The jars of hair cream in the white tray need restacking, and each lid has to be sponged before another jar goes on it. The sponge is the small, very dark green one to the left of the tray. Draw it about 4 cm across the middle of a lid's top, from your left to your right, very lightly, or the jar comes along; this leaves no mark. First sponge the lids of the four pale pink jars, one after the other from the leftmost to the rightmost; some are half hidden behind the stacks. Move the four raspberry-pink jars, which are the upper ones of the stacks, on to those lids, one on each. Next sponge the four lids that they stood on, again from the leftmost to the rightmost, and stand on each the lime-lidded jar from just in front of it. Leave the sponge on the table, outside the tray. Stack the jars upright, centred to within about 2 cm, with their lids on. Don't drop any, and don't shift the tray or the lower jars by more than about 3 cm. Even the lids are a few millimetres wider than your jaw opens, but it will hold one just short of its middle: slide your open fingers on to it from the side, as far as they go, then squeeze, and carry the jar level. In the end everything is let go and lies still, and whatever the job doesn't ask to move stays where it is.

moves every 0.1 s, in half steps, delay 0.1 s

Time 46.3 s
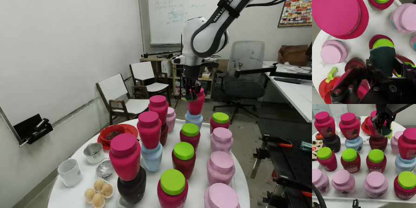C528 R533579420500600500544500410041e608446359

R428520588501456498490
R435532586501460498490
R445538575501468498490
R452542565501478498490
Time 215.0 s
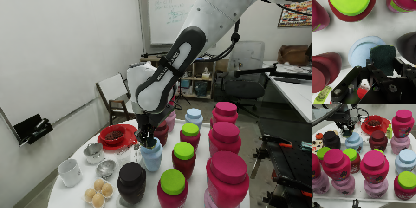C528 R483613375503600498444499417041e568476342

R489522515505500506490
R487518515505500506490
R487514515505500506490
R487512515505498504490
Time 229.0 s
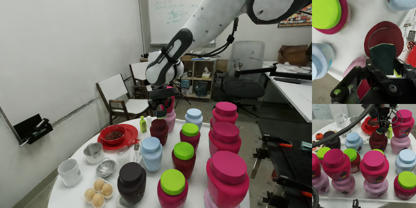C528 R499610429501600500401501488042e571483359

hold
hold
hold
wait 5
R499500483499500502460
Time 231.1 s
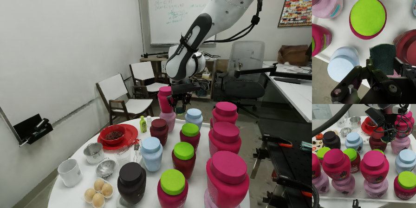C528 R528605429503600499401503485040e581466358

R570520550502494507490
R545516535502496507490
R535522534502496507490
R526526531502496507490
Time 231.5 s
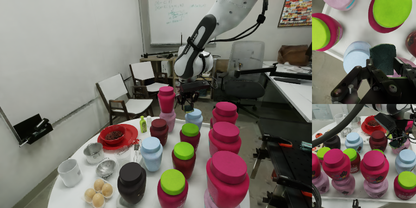C528 R539607436504600498402503483040e584465362

R521530532502496507490
R512530527504496508490
R509534524504496508490
R504536520504498508490
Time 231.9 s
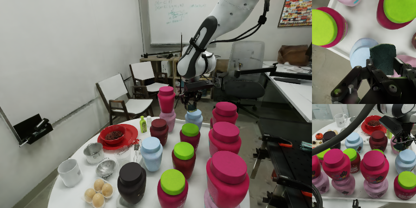C528 R544609439503600498402503481040e586466364

R500536519502498507490
R498536518502498507490
R498534520502500507490
R493530521504500508490
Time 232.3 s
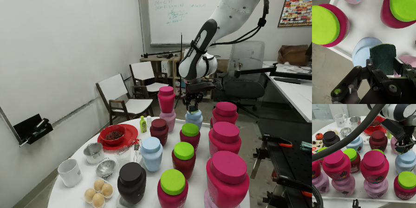C528 R546611440503600498402503481040e586467366

R490530520505500506490
R488532517505498506490
R484530516505498506490
R485526514504498508490
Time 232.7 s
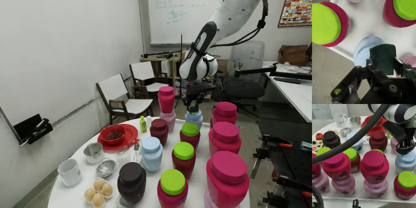C528 R547613440503600498402503481040e585468367

R485522514504500508490
R485518514502500507490
R485516514502500507490
R485516514502500507490
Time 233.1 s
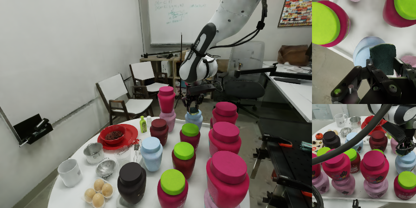C528 R546614441502600499402502481040e585470368

R489516513503500505490
R493514510
R496508505
R496502501
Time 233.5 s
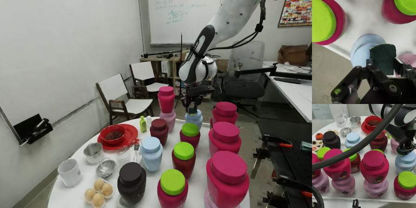C528 R545616442500600499402500481040e585471369

hold
R499496497
R501496498
R503496499
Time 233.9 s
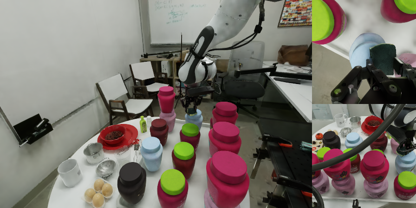C528 R544616443500600500402500481040e585471369

R503496497
R503496497
R503496497
R503496497
R503496497
R503498497500500500514
R503500497500500500511
R503500497500500500511
R503500497500500500505
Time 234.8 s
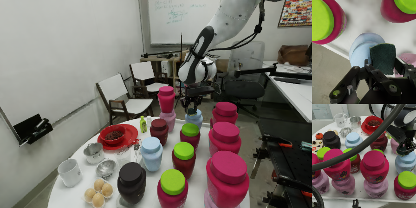C528 R544616443500600500402500481052e585471369

R503500497500500500490
R503502497500500500490
R503502499500500500494
hold
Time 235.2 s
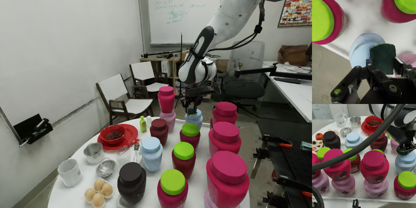C528 R545616442500600499402500481041e585471369

R506500502
R509500505
R514500509500502500500
R517500514
R519500514500504500500
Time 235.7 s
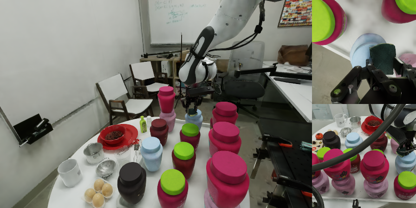C528 R546617443500600500402500482041e585471369

R520498517
R518498516500504500500
R518500516
R519500514500504500500
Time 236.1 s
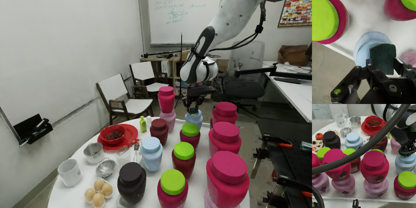C528 R548617445500600500401500483041e586471370

R519500514
R519500514500504500500
R519500514
R515500513
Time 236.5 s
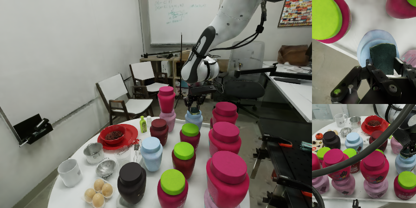C528 R550617446500600499401500485041e587471371

R511500512
R507500511
R504500508
R503500509
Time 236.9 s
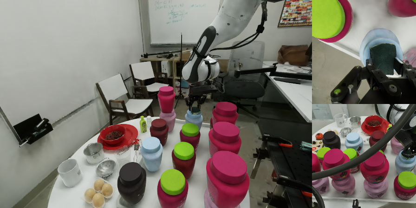C528 R551617447500600499401500485041e587471372

R503500509
R503500511
R503500511
R503500511
R502500513
R502500513
R502500513
R500500513
R500500515
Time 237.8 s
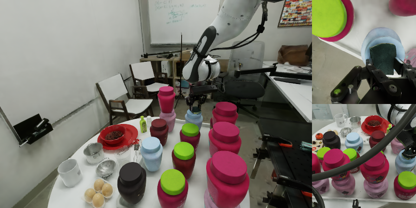C528 R552617448500600500401500486041e587471372

R498500514
R498500514
R498502512
R500502513
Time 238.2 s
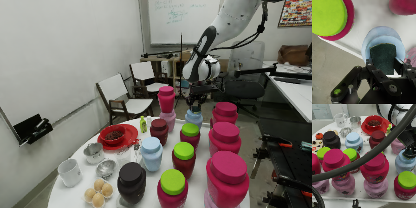C528 R552616448500600500401500486041e588471372

R500502513
R500504513
R499504510
R499506510
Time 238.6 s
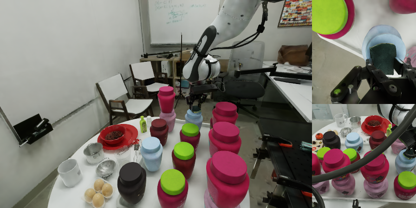C528 R552616449499600500401499486041e588471372

R499506510
R499506510
R501506509
R501508509
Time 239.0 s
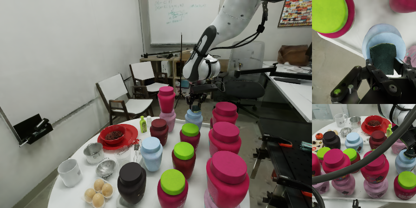C528 R552616450499600500401499486041e588471373

R501508509
R501508509
R499508510
R499508510
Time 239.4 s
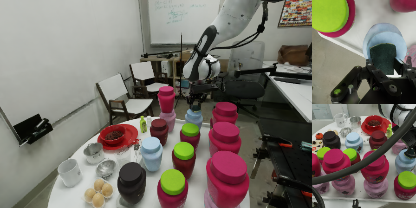C528 R553616450499600501401499486041e588471373

R499510510
R501510509
R501510509
R501510509
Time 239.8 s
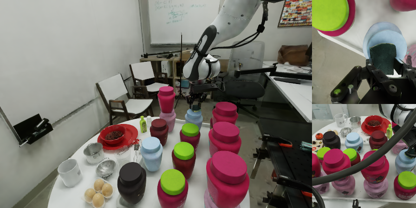C528 R553615451499600501401499486041e588471373

R499482508
R499454508
R499456504
R501462498
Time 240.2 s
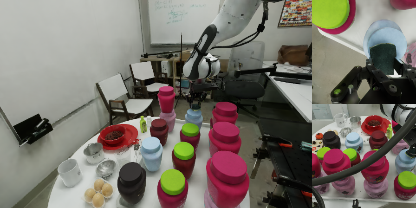C528 R553612453498600501401498486041e589470373

R502476494
R505490491497498495500
R506496489498498493500
R507498490498498493500
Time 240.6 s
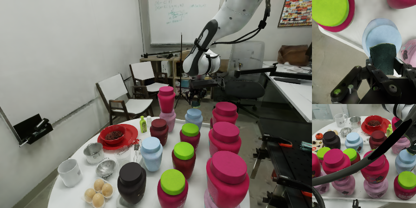C528 R552610453498600501401498486041e589469372

R505498491497498495500
R504498493
R505498497
R504498499
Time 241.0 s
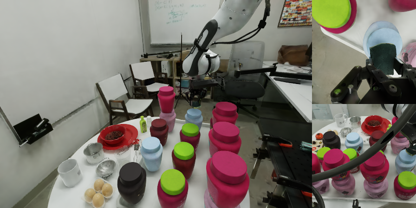C528 R553610452500600500401500484041e589469372

hold
hold
hold
hold
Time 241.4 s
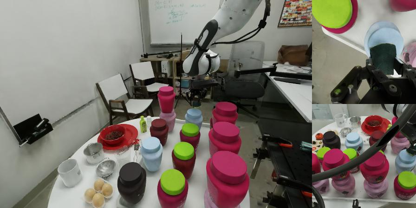C528 R553610452500600500401500485041e589469372

hold
hold
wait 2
R487494475500500500460
R478486451500500500460
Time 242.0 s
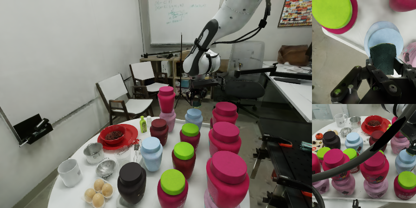C528 R553610451500600499401500486040e589467370

R469486427500500500460
R463486411502500501460
R465488407502500501460
R468492410
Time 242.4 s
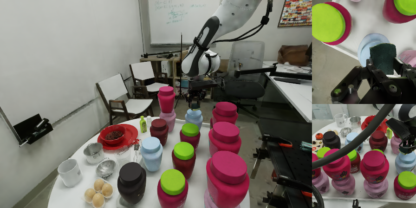C528 R548608439501600497401500485040e588465366

R471494413
R472496418506500502490
R472496418506500502490
R469496419506500502490
